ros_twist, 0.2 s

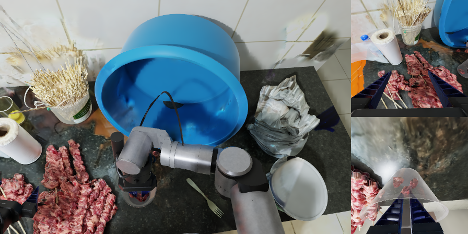R 298 -8 51, -21 2 -98, -9 -100 0, 17. L 343 331 196, 80 -19 -58, -25 -97 -2, 103. Camera 152 -9 959, 43 -17 -89, -15 -98 12

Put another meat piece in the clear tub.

right_twist: {linear: {x: 0.003, y: 0.001, z: 0.002}, angular: {x: 0.00, y: 0.00, z: 0.00}}
right_gripper: {position: 0.011}
left_twist: {linear: {x: 0.000, y: 0.000, z: 0.000}, angular: {x: 0.00, y: 0.00, z: 0.00}}
left_gripper: {position: 0.103}
